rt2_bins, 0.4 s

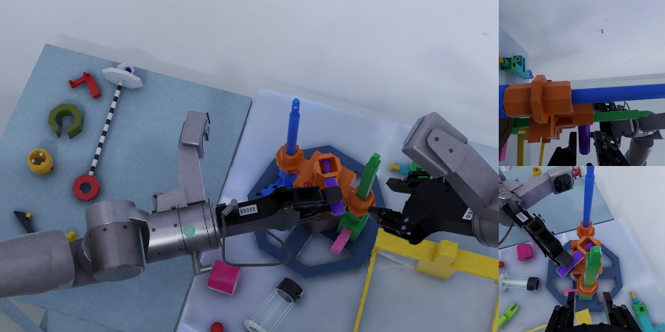R 478 -87 164, 22 68 -71, 95 -30 0, 35. L 464 -22 150, 47 -88 5, -3 4 100, 23. Camera 104 -29 1031, 39 12 -91, 29 -96 0

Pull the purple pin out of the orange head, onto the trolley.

0 128 128 128 128 128 128 123 128 129 128 128 128 128 182
